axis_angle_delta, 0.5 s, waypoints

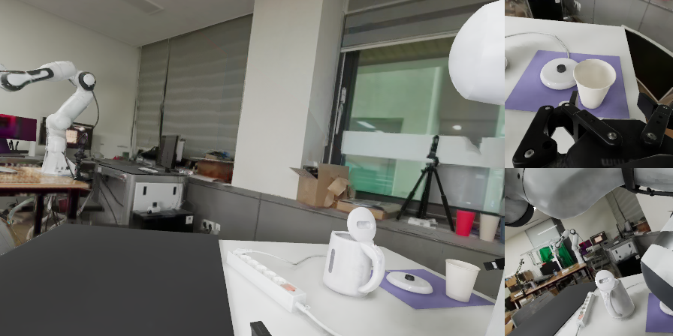R 403 -563 135, 86 5 -51, 7 -100 2, 88. Camera -153 379 357, 95 -30 -4, -29 -95 13

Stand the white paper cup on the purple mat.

position: -0.5 1.1 1.0; rotation: 0.85 0.04 0.53 1.7
